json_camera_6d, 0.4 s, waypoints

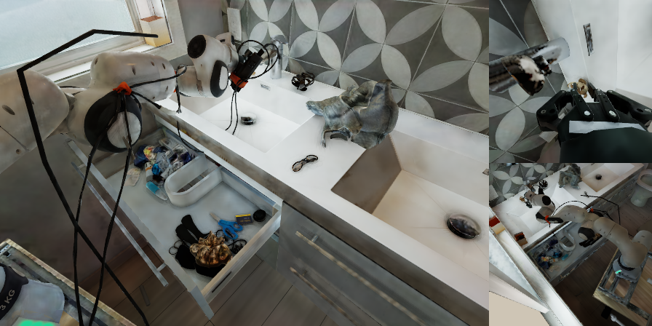R 21 -384 992, 48 -14 87, -58 69 43, 29. Camera 447, -5 -71 -70
{"arm": {"position": [0.021, -0.384, 0.992], "rotation": [0.658, 0.713, -0.244, -0.584, 0.687, 0.432], "gripper": 0.029}}

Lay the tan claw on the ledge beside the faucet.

{"arm": {"position": [0.020, -0.381, 0.995], "rotation": [0.647, 0.721, -0.250, -0.596, 0.682, 0.425], "gripper": 0.050}}
